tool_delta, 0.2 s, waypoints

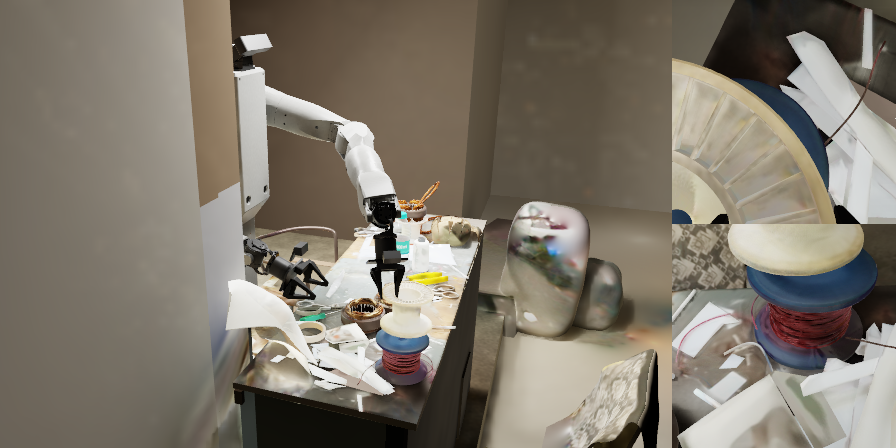R -49 744 1509, 87 37 -33, -36 2 -93, 89. L 136 705 1400, 5 87 -49, -100 1 -8, 37. Camera 928, 0 34 94, 100 0 0

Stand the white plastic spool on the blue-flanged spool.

L503507518500499499463
